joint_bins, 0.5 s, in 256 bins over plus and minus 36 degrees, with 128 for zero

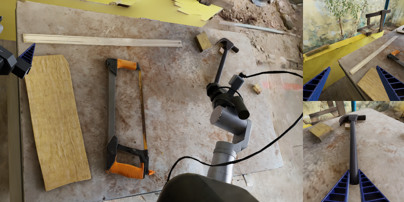R joints -45 -27 -9 -59 -13 42 -81, 658 -418 21, 83 -19 -52, -23 -97 0, 21. L joints 10 42 28 -136 59 48 93, 438 313 204, 92 -27 -27, -28 -96 -1, 103. Camera 66 238 861, 42 -38 -83, 15 -87 47

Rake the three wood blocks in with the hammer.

161 136 132 67 129 152 132 0 128 128 128 128 128 128 128 255
